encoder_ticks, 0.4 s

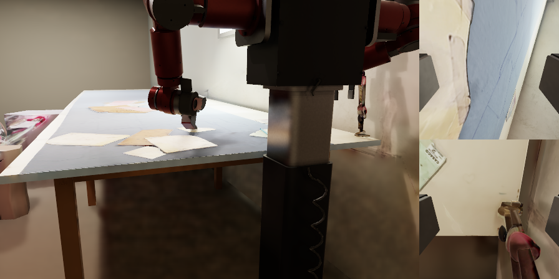R joints 155 -123 117 116 87 140 -76, 298 -434 169, -3 -3 -100, 3 -100 3, 78. L joints -109 -98 129 -65 10 24 -109, 637 151 52, 75 -45 -48, 41 -25 88, 78. Camera -811 572 273, 92 -32 -21, -32 -95 0
3816,647,3382,3372,3034,3643,1184,78,806,936,3516,1305,2166,2327,813,78

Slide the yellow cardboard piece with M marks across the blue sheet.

3816,647,3382,3372,3034,3643,1184,77,806,934,3513,1312,2168,2320,814,78
